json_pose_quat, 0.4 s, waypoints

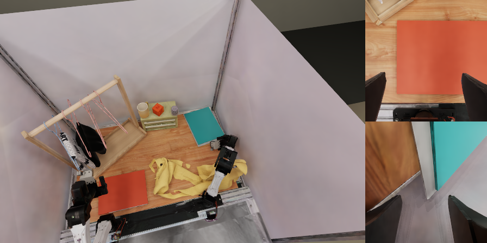R 424 -580 14, 77 1 -64, 64 -1 77, 55. L 173 303 282, 76 0 -65, 1 -100 0, 87. Camera -198 -96 1334, 54 -12 -83, -22 -98 0
{"right": {"position": [0.424, -0.580, 0.014], "rotation": [0.294, 0.642, 0.639, 0.304], "gripper": 0.055}, "left": {"position": [0.173, 0.303, 0.282], "rotation": [0.000, -0.908, -0.003, -0.419], "gripper": 0.087}}

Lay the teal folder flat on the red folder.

{"right": {"position": [0.485, -0.580, 0.018], "rotation": [0.309, 0.639, 0.633, 0.308]}, "left": {"position": [0.173, 0.304, 0.281], "rotation": [0.000, -0.908, -0.003, -0.418]}}
